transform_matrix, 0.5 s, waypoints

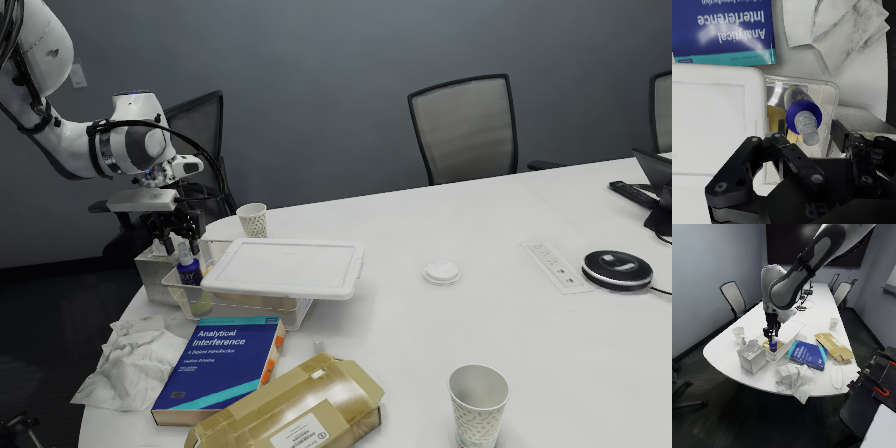R 624 248 175, 0 0 -100, -37 93 0, 58. Camera 124 -537 635, 72 52 -46, 53 -84 -11
matrix: -0.930 -0.367 -0.001 0.624 -0.367 0.930 -0.002 0.248 0.002 -0.002 -1.000 0.175; gripper: 0.058

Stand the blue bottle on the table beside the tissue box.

matrix: -0.935 -0.356 0.001 0.626 -0.356 0.935 -0.003 0.248 0.000 -0.003 -1.000 0.153
